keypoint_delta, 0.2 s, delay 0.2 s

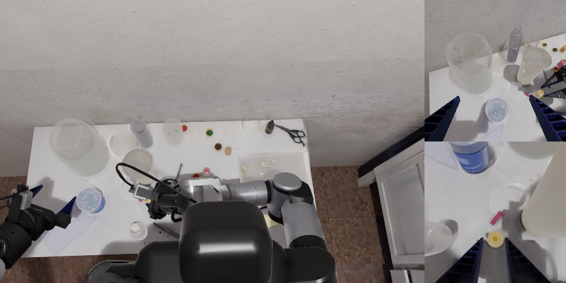R -220 1197 211, -63 77 14, 22 1 97, 33. L -435 973 188, 27 56 78, 95 -2 -32, 103. Camera 1254, 0 94 33, 100 0 0

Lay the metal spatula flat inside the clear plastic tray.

R501475502498501496500500504
